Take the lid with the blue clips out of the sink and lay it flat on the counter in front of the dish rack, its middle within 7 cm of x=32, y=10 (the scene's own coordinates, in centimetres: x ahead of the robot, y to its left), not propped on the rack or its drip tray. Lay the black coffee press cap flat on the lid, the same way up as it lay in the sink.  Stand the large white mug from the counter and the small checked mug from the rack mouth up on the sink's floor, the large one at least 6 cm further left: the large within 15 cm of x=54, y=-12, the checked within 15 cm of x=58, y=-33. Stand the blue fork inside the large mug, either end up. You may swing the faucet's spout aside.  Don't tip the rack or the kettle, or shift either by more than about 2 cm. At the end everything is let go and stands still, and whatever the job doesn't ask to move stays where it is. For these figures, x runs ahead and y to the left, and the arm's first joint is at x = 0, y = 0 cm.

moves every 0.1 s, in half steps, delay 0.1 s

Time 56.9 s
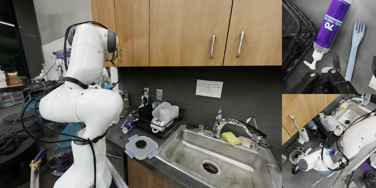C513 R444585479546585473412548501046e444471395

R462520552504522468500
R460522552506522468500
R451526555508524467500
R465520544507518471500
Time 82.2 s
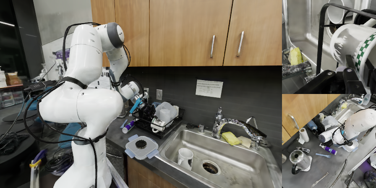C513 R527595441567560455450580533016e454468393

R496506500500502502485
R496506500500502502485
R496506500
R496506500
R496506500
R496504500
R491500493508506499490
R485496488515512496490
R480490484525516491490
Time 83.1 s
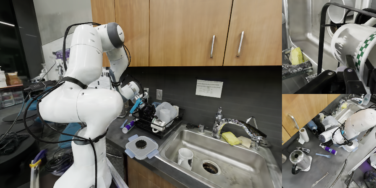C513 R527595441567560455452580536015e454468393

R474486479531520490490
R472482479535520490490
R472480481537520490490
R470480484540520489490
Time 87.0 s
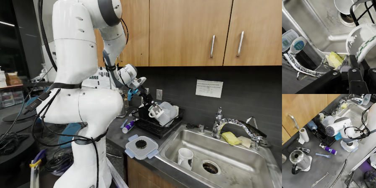C513 R526566432565566463490556582007e457452362

R553492426513536508493
R548492421517538508493
R544494421517538508493
R539496422517538508493
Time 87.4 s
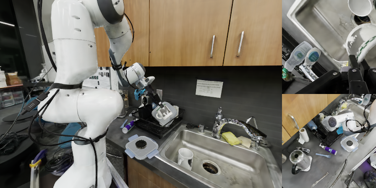C513 R537565421558569456503552585007e460451359

R539502422519538508493
R541510422521540509493
R536514432521536507493
R540524436525536507493
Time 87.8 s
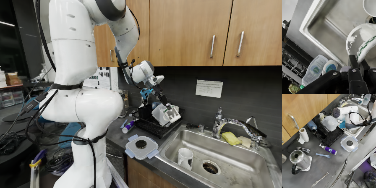C513 R546564409548572450518548586007e463451355

R541534442528538505493
R536536452526534505493
R538544454528536503493
R541554459528536503493
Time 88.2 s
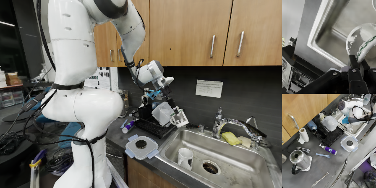C513 R553568399538578450531540586007e465451354

R538556464526534501493
R542566467526534499493
R544574469526536499493
R541572473524534499493
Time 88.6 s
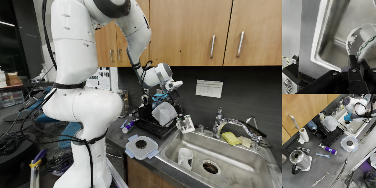C513 R558574393531583453542532585007e467452355

R546576471525534497493
R550578472527536497493
R549572474525534497493
R554574470525536495493
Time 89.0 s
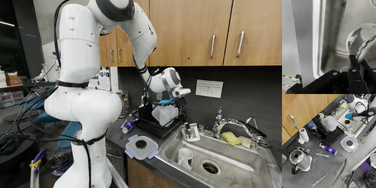C513 R564584388524588459555523580007e471454361

R558574471525534495493
R558568473525532495493
R562570471525530497493
R566572472525532497493
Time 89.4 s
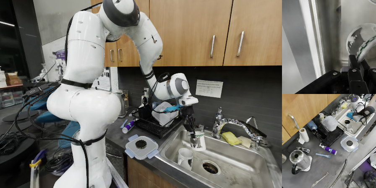C513 R571595381518592466570513571007e477459369

R565566475523528497493
R568570472523530497493
R570572472523530495493
R566570473523528495493
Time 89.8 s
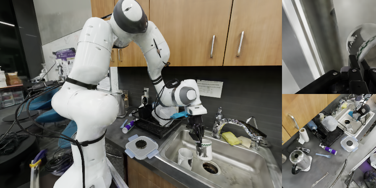C513 R577605376513596474580506560007e486464373

R568572470523530495493
R568574468525532495493
R566570470525530497493
R568572468525530495493
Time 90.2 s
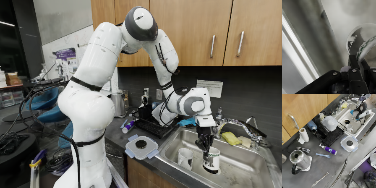C513 R584615371510598482588500548007e496470372

R570574466525532495493
R566572470525530495493
R562576471523528495493
R557574475521526494493
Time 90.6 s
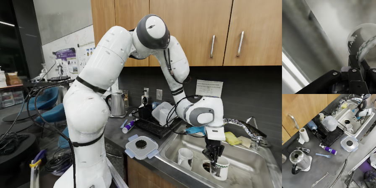C513 R592624365509599490594495535007e506477369

R551570478519524494493
R540552487515518496493
R531548494511512495493
R524542499509508495493
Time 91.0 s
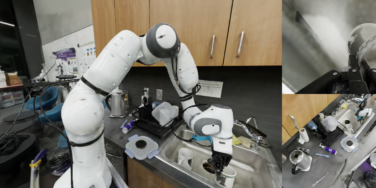C513 R596631362508600495596493527007e512483365

R518540502507508495493
R516538500507506495493
R514536498505506495493
R515532496505506495493
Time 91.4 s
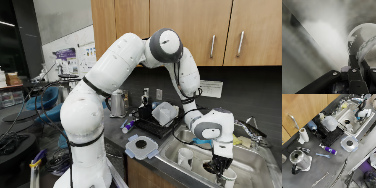C513 R597636363509600496596493526007e515487365

R513530493505506495493
R513530493506506497493
R513528493506506497493
R513522493504506496493
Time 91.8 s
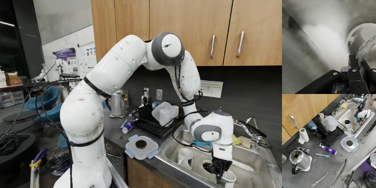C513 R597639363508600496596493526007e516489365

R513516495505506495493
R510512497505506495493
R510510497505506495493
R509510495504506496533
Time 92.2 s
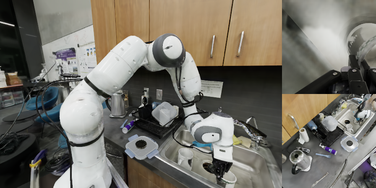C513 R597640363509600496596493526007e517490365

R509510495504506496533
R507510495504504496530
R502512496502504498521
R498512498502502500512
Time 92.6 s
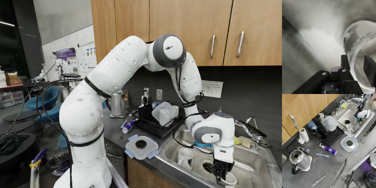C513 R599640362511599498597490523035e517490364

R496510500
R498506502
hold
hold
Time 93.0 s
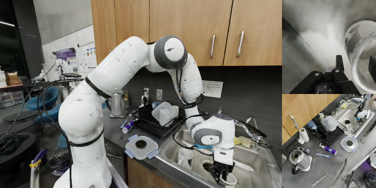C513 R598641362511599498597490523039e518490364

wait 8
R498470500
R496442500
R485404508500496500491
R468374514500490502491
R438382531499482506494
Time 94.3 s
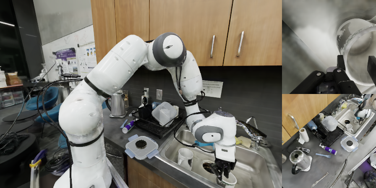C513 R601636363513599499596488524033e516488364

R414398544497474506500
R400418549497470508500
R409446534495476507500
R412450530495474507500
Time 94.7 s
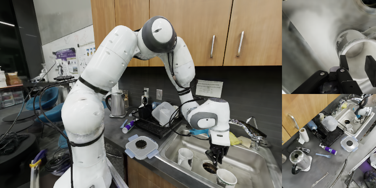C513 R595622371514599501593487535030e507477364

R414448528495472505500
R411442536495468505500
R425448525498476504500
R424446529498476504500
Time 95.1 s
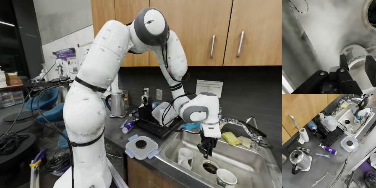C513 R586617378512599502587488547030e501471365

R420444531496472504500
R415440536496468504500
R424450527498476504500
R422448529498476504500
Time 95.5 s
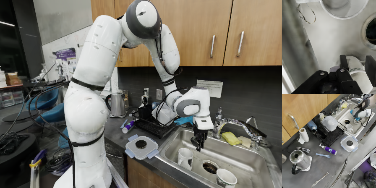C513 R578610386513599503579488560030e493465364

R420446529498474504500
R413442534496470504500
R426450526497476506500
R423450525497476506500
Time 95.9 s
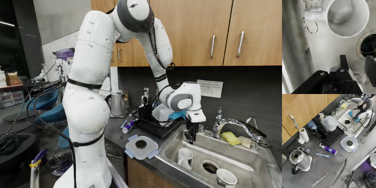C513 R571605392513599505572488569030e487461362

R422448527497472506500
R415444534496468504500
R426452526496476504500
R424450527498476504500
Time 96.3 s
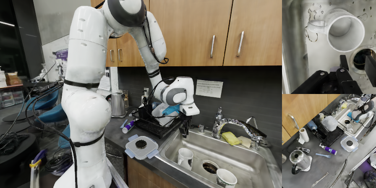C513 R563600399512599506562488578030e480457359

R422448529498474504500
R415446536498470504500
R428454526498476504500
R426452528498476504500
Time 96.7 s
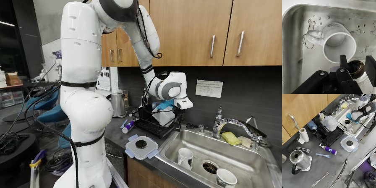C513 R554593407510599508550488586030e473453356

R424452527496474502500
R419446535496470502500
R431456524496476502500
R429454524496474502500
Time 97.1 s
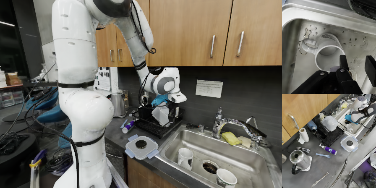C513 R547588413510599509539488591030e468451353

R429454524496472502500
R422448531496470502500
R435458521496476502500
R433456522496476502500
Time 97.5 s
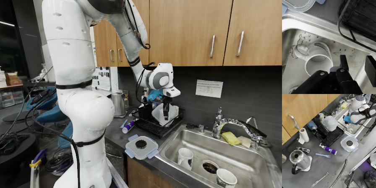C513 R538581421508599510525488596030e463450349

R431454522496474502500
R424450529494470501500
R437458521496476502500
R439456523496476502500
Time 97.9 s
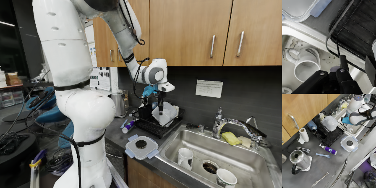C513 R529575428507599511512488599030e459449346

R438454527496474502500
R432450534496470502500
R444458528496476502500
R442458531496476502500
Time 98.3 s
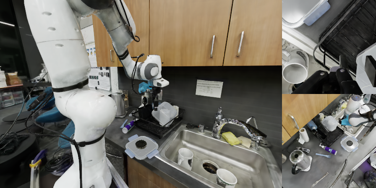C513 R521570434506599512498489599030e455449343

R439460537496472502500
R432460544496468502500
R425464552496466502500
R423470555496464502500
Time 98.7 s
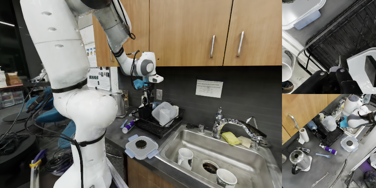C513 R513565441505599512482489598030e454449343

R430478550494466503500
R433490553494466503500
R435500557494464503500
R444508552492468503500
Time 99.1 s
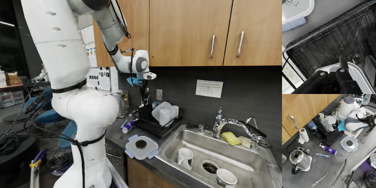C513 R502563450503599513464489593030e453449345

R445522556492466503500
R445530560492464501500
R449534556492466501500
R451542559492468501500
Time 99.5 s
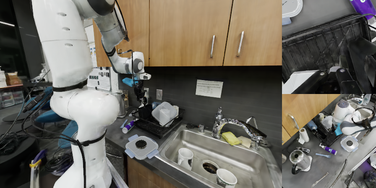C513 R495565457502599511449491586030e455449350

R454550563492466501500
R458554564494466499500
R460562566494468499500
R462570566496468498500
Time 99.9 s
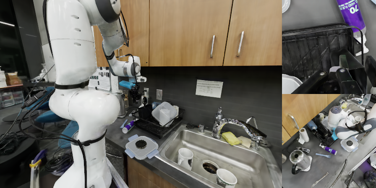C513 R486573466499600508433493574030e457451360

R464574566496466498500
R478556550496476498500
R480558550496476496500
R480560554497472494500
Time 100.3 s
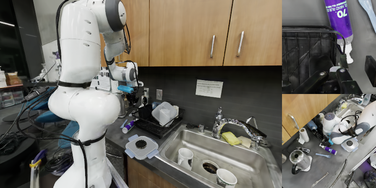C513 R480581472497600506424494565030e460455369

R473568559497468494500
R476556550497476494500
R476560552497476494500
R475562555497472494500
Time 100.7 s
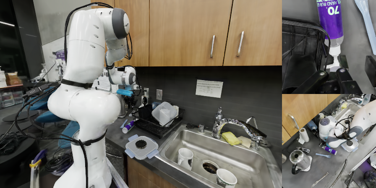C513 R475590479497600504415495553030e462460379

R471570561497468494500
R478558550496476496500
R478562552496474496500
R480562554499474494500
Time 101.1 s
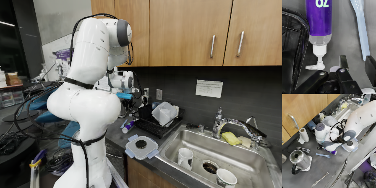C513 R470598485497600502409496540030e463465388

R478560554499474494500
R478558550499476494500
R486542537499482494500
R492536533499486494500
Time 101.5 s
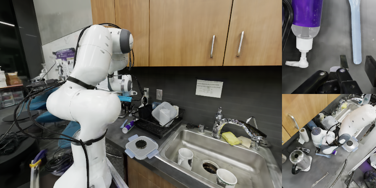C513 R466605490497600501405497530030e464470394

R494530530499486494500
R495528526499488494500
R493526521499488494500
R494526519499490494500
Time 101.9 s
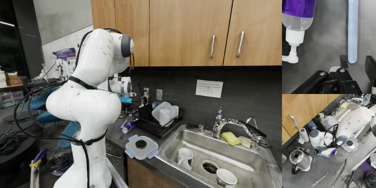C513 R464609494497600501403497524030e464474398

R496524518499490494500
R496522518499492494500
R496522516499492494500
R498518514499492494500
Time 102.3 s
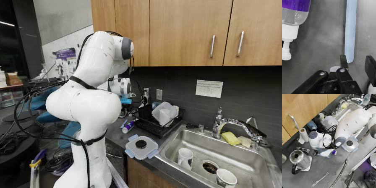C513 R463611496497600501402497520030e464476400

R501514510499494494500
R503510506499496494500
R504508504499498494500
R504508502497498494500
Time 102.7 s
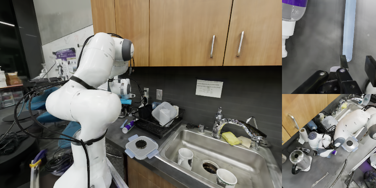C513 R462612497497600501402497519030e464478401

R504508502497498494500
R504506500
R504504498
R506502497
